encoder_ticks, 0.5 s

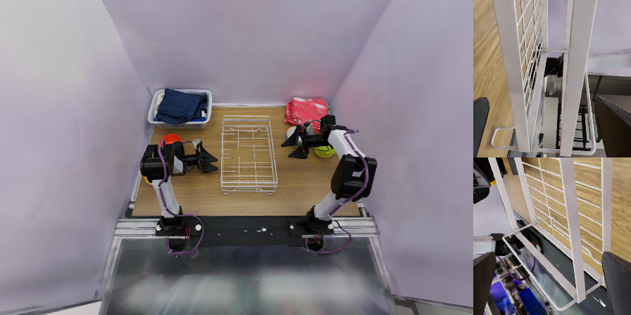R joints -9 98 73 -52 -55 14, 325 -206 167, 25 79 -56, -15 -53 -83, 85. L joints 2 117 36 53 81 -64, 298 144 79, 17 -98 -8, 3 -7 100, 85. Camera -165 49 952, 49 -1 -87, -1 -100 1
1949,3159,2876,1452,1420,2209,85,2074,3374,2462,2652,2972,1321,85

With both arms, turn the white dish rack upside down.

1925,3097,2604,1806,1182,2356,85,2074,3374,2462,2653,2972,1321,85
